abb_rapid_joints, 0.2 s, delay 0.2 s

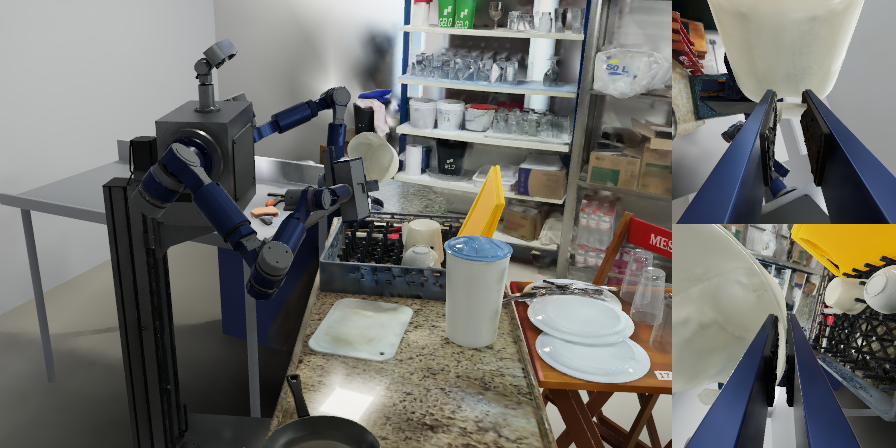R joints -40 62 28 -119 -128 -30 -95, 423 35 372, 31 94 -15, 17 -21 -96, 4. L joints -21 57 85 -120 98 97 100, 351 136 389, 34 -84 42, -15 39 91, 16. Camera 521 -1774 918, -10 93 -34, 99 11 0
T_ROB_R: MoveAbsJ [-40.1,61.7,28.4,-119.2,-127.9,-30.2,-94.6], vmax, fine, tool0;
T_ROB_R: g_MoveTo 4.3;
T_ROB_L: MoveAbsJ [-20.8,57.3,84.9,-120.4,98.3,97.2,100.2], vmax, fine, tool0;
T_ROB_L: g_MoveTo 15.9;

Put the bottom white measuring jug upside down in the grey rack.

T_ROB_R: MoveAbsJ [-40.4,61.6,28.4,-119.1,-128.2,-29.5,-94.4], vmax, fine, tool0;
T_ROB_R: g_MoveTo 50.1;
T_ROB_L: MoveAbsJ [-20.9,57.2,84.9,-120.6,98.3,97.1,100.2], vmax, fine, tool0;
T_ROB_L: g_MoveTo 0.0;
